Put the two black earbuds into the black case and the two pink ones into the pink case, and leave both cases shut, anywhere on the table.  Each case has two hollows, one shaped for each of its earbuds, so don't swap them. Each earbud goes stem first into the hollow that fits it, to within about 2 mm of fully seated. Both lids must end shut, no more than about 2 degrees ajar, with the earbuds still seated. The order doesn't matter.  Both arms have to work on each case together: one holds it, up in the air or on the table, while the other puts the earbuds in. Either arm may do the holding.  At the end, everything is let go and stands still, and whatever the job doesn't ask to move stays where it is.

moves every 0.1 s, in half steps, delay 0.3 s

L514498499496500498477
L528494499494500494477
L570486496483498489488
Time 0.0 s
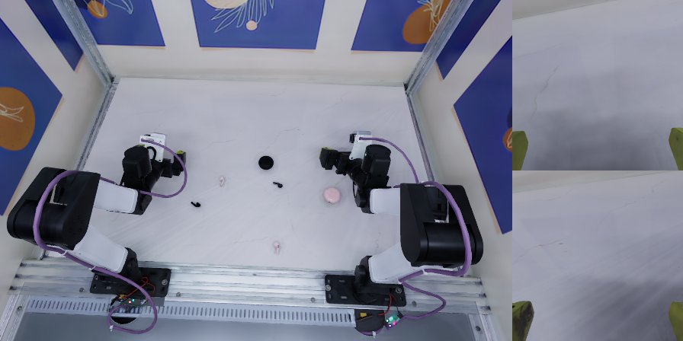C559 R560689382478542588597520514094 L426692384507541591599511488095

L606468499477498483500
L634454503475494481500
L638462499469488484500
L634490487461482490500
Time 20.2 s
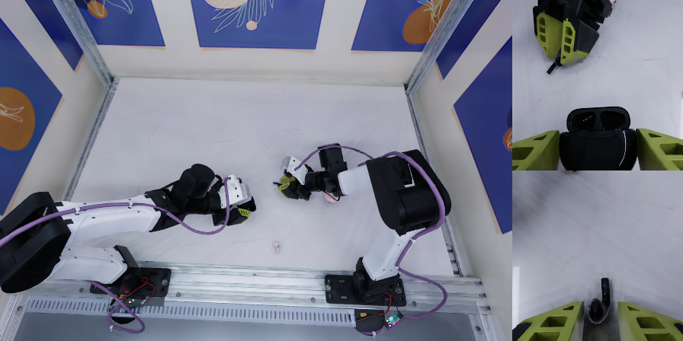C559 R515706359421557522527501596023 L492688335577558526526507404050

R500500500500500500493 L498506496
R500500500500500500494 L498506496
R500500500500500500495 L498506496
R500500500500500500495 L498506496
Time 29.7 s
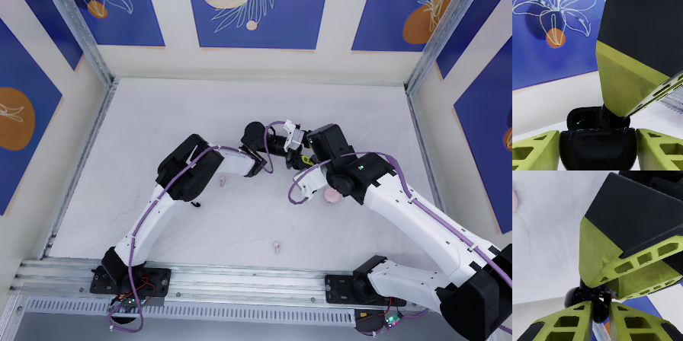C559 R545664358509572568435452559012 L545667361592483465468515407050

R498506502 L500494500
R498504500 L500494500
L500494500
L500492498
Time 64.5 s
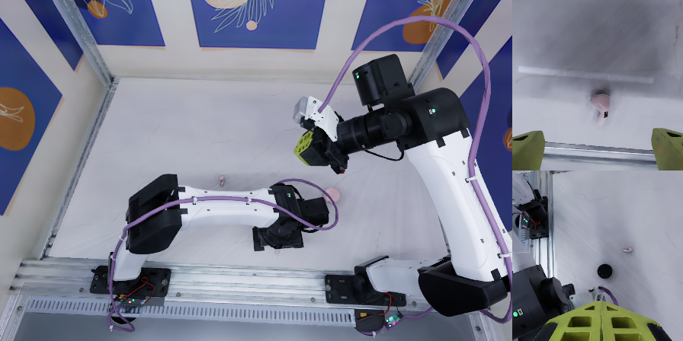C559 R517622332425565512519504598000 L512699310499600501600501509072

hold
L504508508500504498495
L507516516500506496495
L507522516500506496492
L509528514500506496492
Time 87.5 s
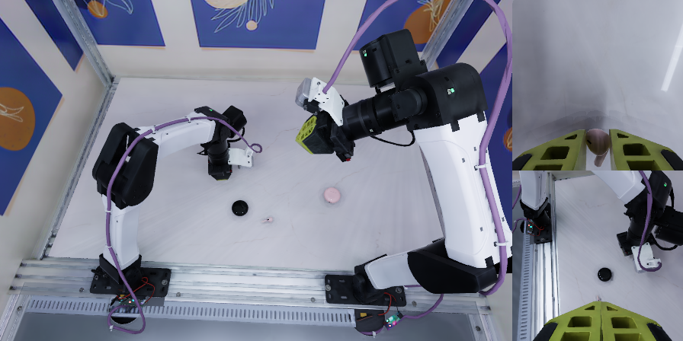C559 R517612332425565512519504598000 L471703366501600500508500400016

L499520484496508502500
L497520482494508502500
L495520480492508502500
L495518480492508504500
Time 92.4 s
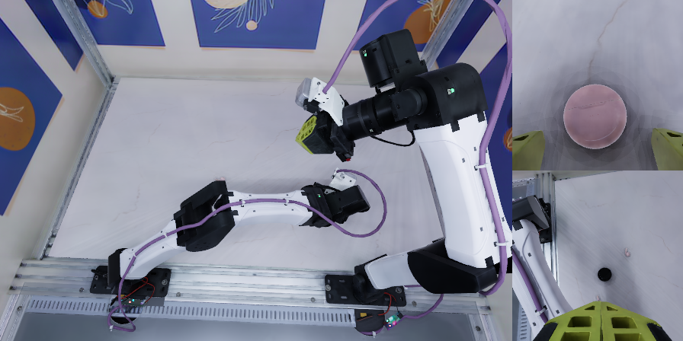C559 R517612332425565512519504598000 L555701347532573560586504450072

L507476522511488489500
L507478520511488489500
L509478518509490489500
L511482513508494492500
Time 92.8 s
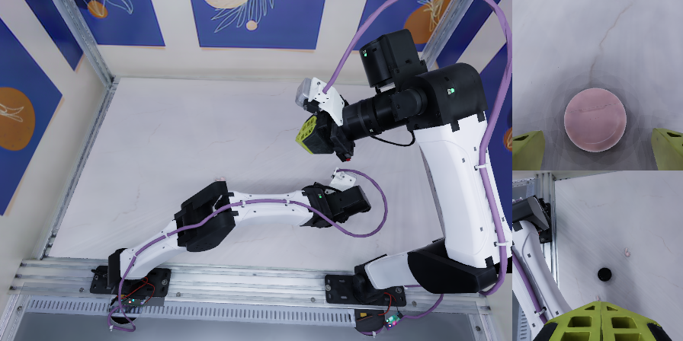C559 R517612332425565512519504598000 L555700348532572562587503451072

L509488510506496494500
L506494504
hold
hold
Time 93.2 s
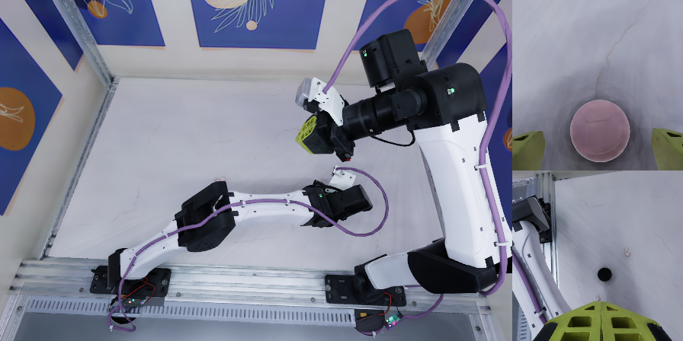C559 R517612332425565512519504598000 L555698350531569566589502455072

hold
hold
hold
L502504502490506505500
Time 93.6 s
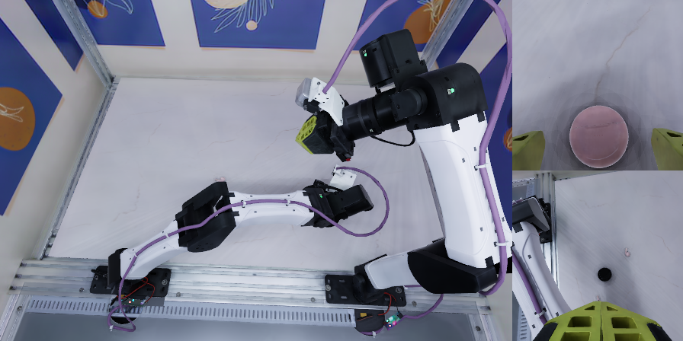C559 R517612332425565512519504598000 L556698350531567567590502456072

L504508506482508509500
L500518506479510511500
L490536501479510515500
L474552503483508517500
L472556505487506517500
L474550505489504515500
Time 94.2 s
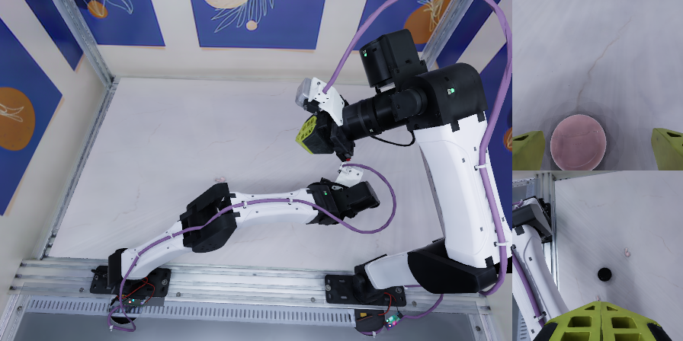C559 R517612332425565512519504598000 L561696349535569564589498454072

L474546505491504514500
L474548505493504514500
L474550505493504512500
L474552505493504512500
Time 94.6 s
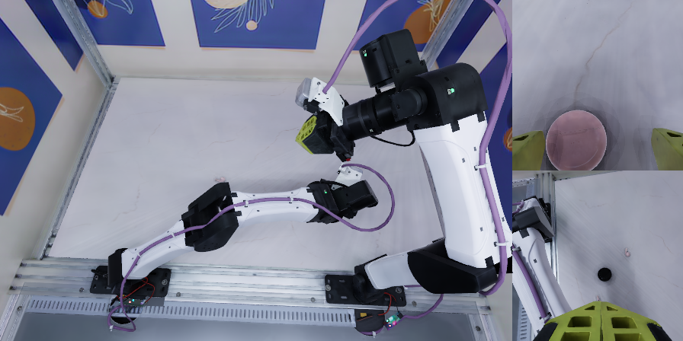C559 R517612332425565512519504598000 L560699349535571561588497453072

L476546507493504512500
L480536509495504510500
L480534509494502508500
L480532509494502508500
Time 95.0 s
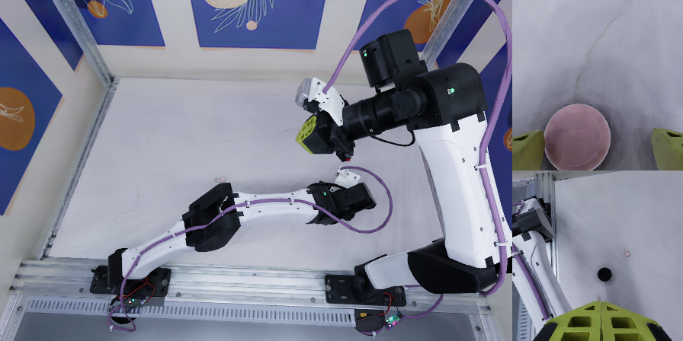C559 R517612332425565512519504598000 L559702349534573560588499452072

L480534509494502508500
L480534509494502508500
L480532507495502510500
L482528501492502508500
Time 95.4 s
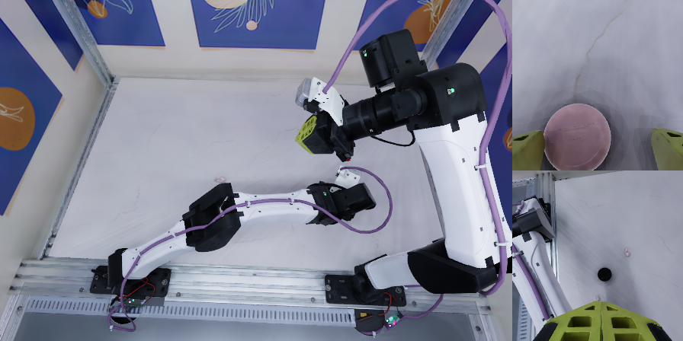C559 R517612332425565512519504598000 L560702349534573560588499452072

L490516495496504506500
L496502494
L498494496
L498494496
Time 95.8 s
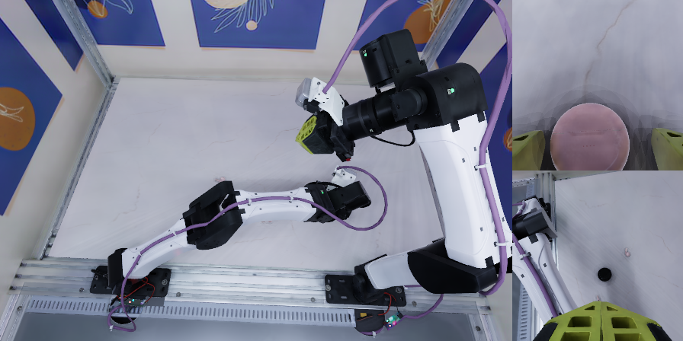C559 R517612332425565512519504598000 L557706351532575558588500452072

L498494496
L498494496
L498494496
L498494496
L498494496
L498496496
L498494498
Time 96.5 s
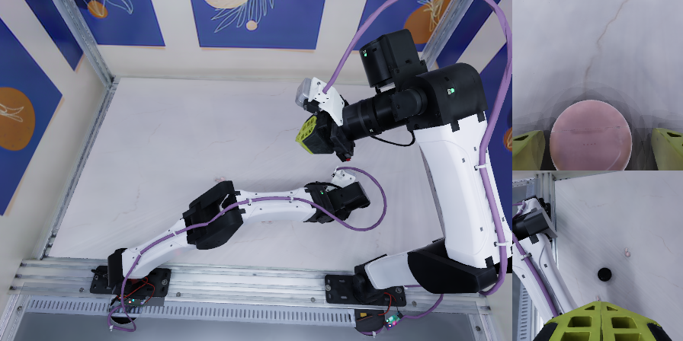C559 R517612332425565512519504598000 L557707351532575558587501451072

L498494498
R500498500500500500490 L496494500500498502460
R500498500 L498496500500498502460
L498494500500498500460
L498494502500498500460
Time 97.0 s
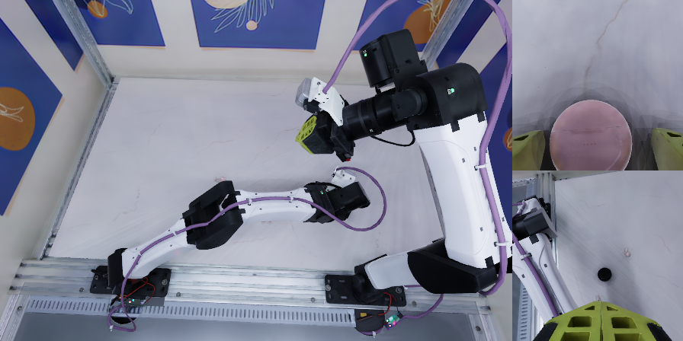C559 R517612332425565512519504598000 L557707351532575558587501451063

L498494502500498500460
L500494500500498500460
L500482500
L498472502
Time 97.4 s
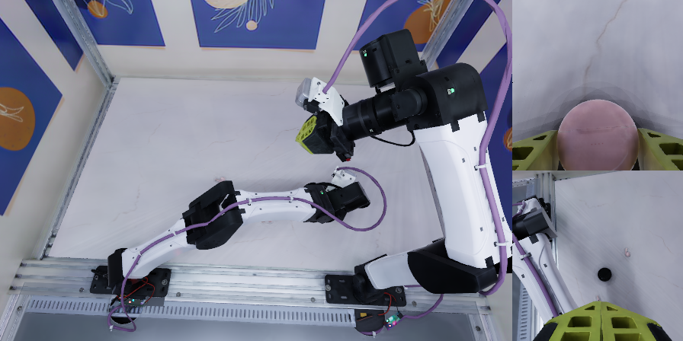C559 R517612332425565512519504598000 L557707350532575558587501451050

L492446500498502498490
L490420501498504496490
L470402494496514494490
L458388494495522490490
